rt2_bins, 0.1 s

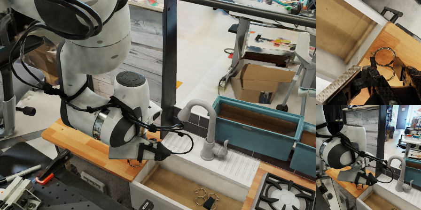R 521 70 149, 8 10 -99, -63 78 3, 34. Camera 80 -349 882, 61 45 -65, 60 -80 0

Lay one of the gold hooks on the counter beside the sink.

0 128 131 125 129 127 128 255
